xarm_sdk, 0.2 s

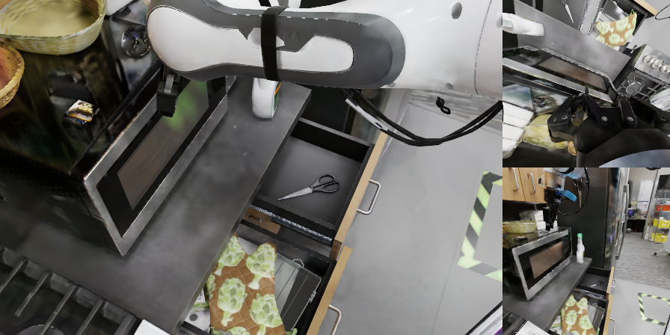R 634 220 376, 17 15 -97, -73 68 -2, 52. Camera 144 437 964, 44 -34 -83, -61 -79 0
arm.set_servo_cartesian([634.4, 219.8, 376.2, -178.8, 13.0, -132.8])
arm.set_gripper_position(492)

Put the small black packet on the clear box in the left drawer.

arm.set_servo_cartesian([663.1, 253.4, 380.0, -179.2, 13.0, -136.3])
